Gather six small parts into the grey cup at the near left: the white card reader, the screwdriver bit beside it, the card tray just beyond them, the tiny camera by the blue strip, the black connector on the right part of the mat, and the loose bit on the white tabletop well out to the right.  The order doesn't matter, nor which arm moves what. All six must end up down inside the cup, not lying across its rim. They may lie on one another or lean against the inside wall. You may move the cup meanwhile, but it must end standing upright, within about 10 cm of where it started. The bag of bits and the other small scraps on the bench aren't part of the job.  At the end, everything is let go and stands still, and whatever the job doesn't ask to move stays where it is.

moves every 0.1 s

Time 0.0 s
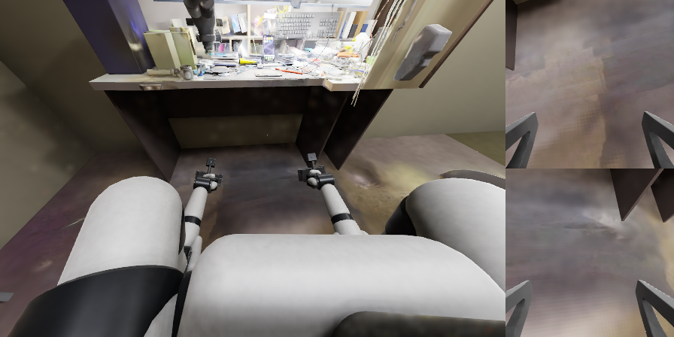C547 R581652387512562577598480500089e571604266 L439659381486568572597523497089e451604265

R503493498500501500460 L498493498501500500485
R504484497500501501460 L496487496501501499485
R510471493500502502460 L491474493502501499491
R517464489499504502470 L487468489502501499500
R520456486499505502485 L487459487503502498500
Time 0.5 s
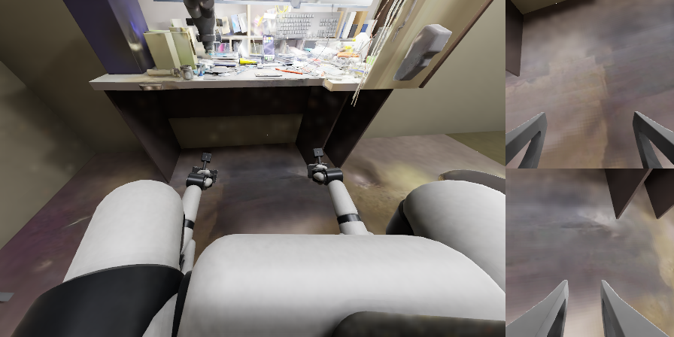C547 R585640383514564576598482497025e573604264 L437646379488565575598521497073e447605260

R519452485499505503500e502502493 L486455485503502497500
R521449484500505503500e502501496 L484452485503502497500
R519449484500504504500 L486452485503502497500
R517450484499504504500 L488453485503502497500
R518449485499504503500 L488453485503502498500
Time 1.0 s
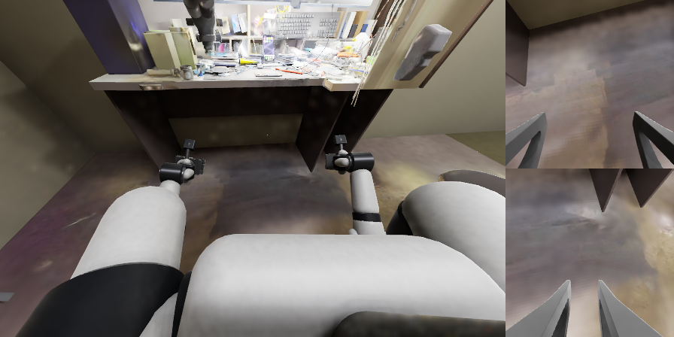C547 R596616373519567572598486487023e576603263 L429620372493560580599516496073e440603253

R518445487501504503500 L488453486503502498500
R518445487501504503500 L488452487504503497500
R518447486500504504500 L488451487504502497500
R517446487500503504500 L488452486503502497500
R523444486503503501500 L490451487503503497500
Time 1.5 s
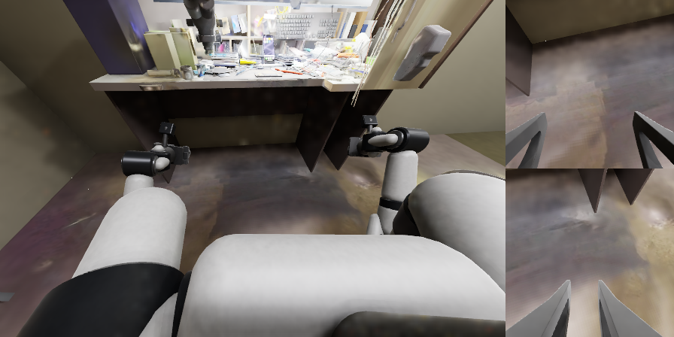C547 R606592365521568570598492480023e584596268 L422596365498554584599511495073e436600251

R515463490500503500500 L493467493
R513463491501501501500 L493466492502501498500
R503475493497501503500 L497479494
R514464490501502501500 L490465492502500498500e494466489
R507473493500502501500 L497475495e494467487
